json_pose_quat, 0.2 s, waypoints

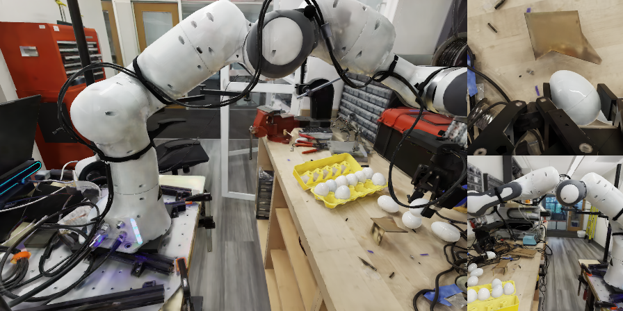R 713 -38 109, -25 -5 -97, 20 98 -10, 52. Camera 220 -484 467, 3 90 -44, 100 -3 2
{"arm": {"position": [0.713, -0.038, 0.109], "rotation": [0.121, -0.105, -0.986, 0.036], "gripper": 0.052}}

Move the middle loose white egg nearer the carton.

{"arm": {"position": [0.649, -0.033, 0.133], "rotation": [0.126, -0.084, -0.987, 0.049], "gripper": 0.030}}
